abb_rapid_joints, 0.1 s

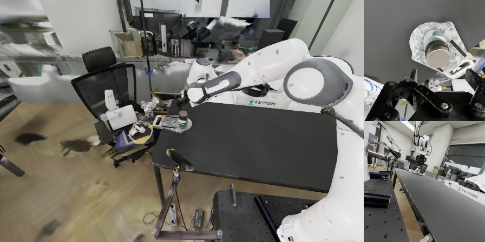R joints 27 36 16 -93 -13 148 8, 584 509 188, 24 23 -94, -65 76 2, 83. Camera -187 459 757, 74 7 -66, 10 -99 1
MoveAbsJ [27.0,35.6,16.0,-93.0,-13.3,147.9,8.3], vmax, fine, tool0;
g_MoveTo 83.5;

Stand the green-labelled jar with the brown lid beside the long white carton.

MoveAbsJ [27.4,36.3,15.5,-92.2,-14.1,147.7,7.8], vmax, fine, tool0;
